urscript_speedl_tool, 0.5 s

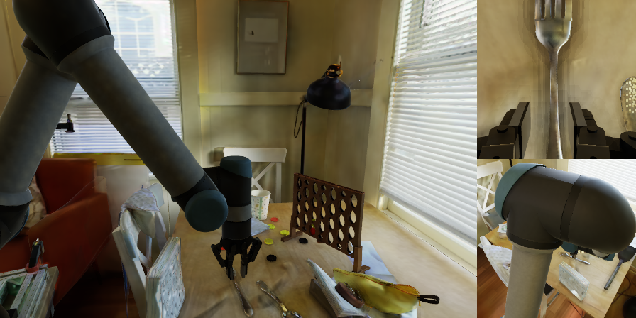R -6 443 648, 0 100 0, 95 0 30, 26. Camera 501, 0 21 98, 100 0 0

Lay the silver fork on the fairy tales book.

speedl(in_tool([-0.004, 0.005, 0.061, 0.00, 0.00, -0.03]), a=5)
rq_move(178)
